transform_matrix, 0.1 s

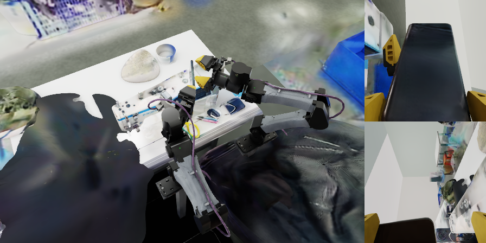R 275 -24 339, 87 49 -2, -2 -2 -100, 93. L 164 72 355, 59 -81 0, -4 -3 100, 80. Camera -317 379 1100, 46 -25 -85, -48 -88 0
right matrix: 0.487 -0.017 0.873 0.275 -0.873 -0.018 0.487 -0.024 0.008 -1.000 -0.024 0.339; gripper: 0.093
left matrix: 0.810 -0.042 0.585 0.164 0.585 -0.026 -0.811 0.072 0.049 0.999 0.004 0.355; gripper: 0.080

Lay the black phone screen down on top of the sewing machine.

right matrix: 0.450 -0.020 0.893 0.278 -0.893 -0.004 0.450 -0.023 -0.006 -1.000 -0.019 0.342
left matrix: 0.810 0.005 0.587 0.175 0.587 0.007 -0.810 0.074 -0.008 1.000 0.003 0.347; gripper: 0.065
